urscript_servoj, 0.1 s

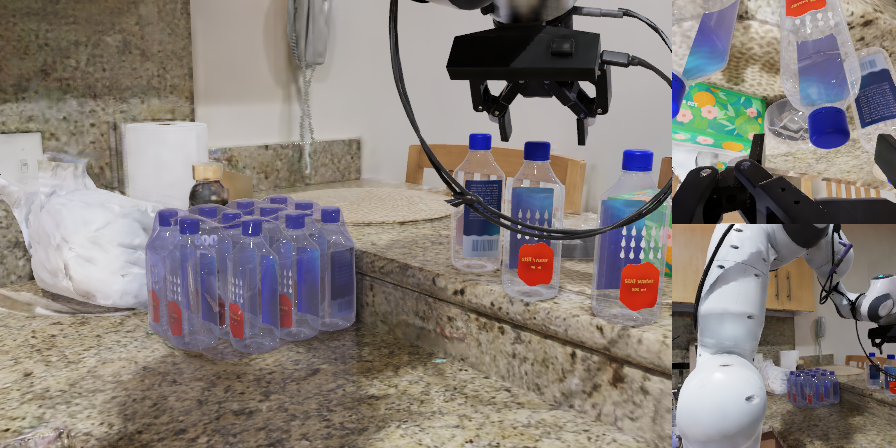R joints -18 7 16 -112 16 153 -26, 720 -11 304, 57 12 -82, -21 98 0, 80. Camera -44 -345 370, 75 63 -21, 64 -77 0
servoj([-0.3070, 0.1268, 0.2775, -1.9600, 0.2865, 2.6740, -0.4584])
rq_move(22)

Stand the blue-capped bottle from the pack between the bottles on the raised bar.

servoj([-0.3309, -0.0272, 0.2629, -2.0066, 0.3287, 2.5484, -0.4831])
rq_move(0)
